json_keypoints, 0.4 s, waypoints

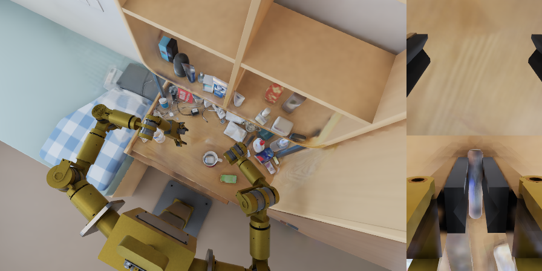R 533 -169 17, 10 -4 -99, 25 97 -1, 9. L 459 147 132, 12 -31 -94, -94 -35 0, 69. Camera 255 -60 1500, 19 9 -98, 45 -89 1
{"right": {"points": [521.5, -164.7, 136.2, 529.6, -183.2, 17.0, 536.9, -155.0, 16.7]}, "left": {"points": [443.9, 184.6, 244.7, 417.3, 131.1, 131.6, 500.2, 162.4, 132.0]}}

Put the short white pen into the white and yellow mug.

{"right": {"points": [513.4, -159.3, 187.9, 520.7, -172.3, 68.4, 525.7, -152.9, 68.3]}, "left": {"points": [444.1, 184.9, 244.6, 416.9, 131.0, 131.5, 501.1, 162.9, 131.9]}}
